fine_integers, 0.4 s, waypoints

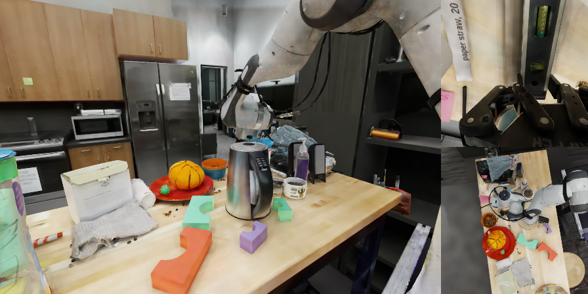R 623 -96 38, 9 13 -99, -33 94 9, 42. Camera 58 457 370, 76 -61 -25, -63 -78 -2
62343,-9563,3830,-5035,29862,1685,4245

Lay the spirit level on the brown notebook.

63086,-9797,3482,-4959,29687,1680,265
